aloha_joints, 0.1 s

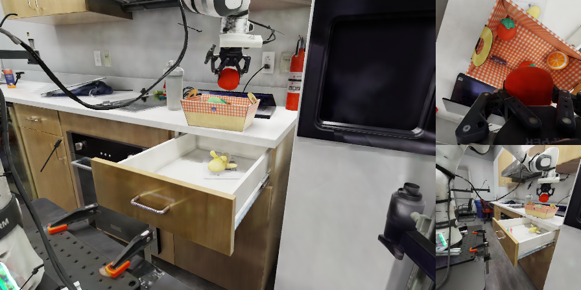R joints 4 28 -6 -83 16 122 -50, 749 20 165, 19 18 -96, -66 75 1, 68. Camera -51 -435 244, 80 50 -34, 53 -85 2
[0.064, 0.497, -0.113, -1.453, 0.281, 2.135, -0.876, 0.77]

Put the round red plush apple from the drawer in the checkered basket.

[0.096, 0.508, -0.129, -1.519, 0.222, 2.180, -0.833, 0.32]
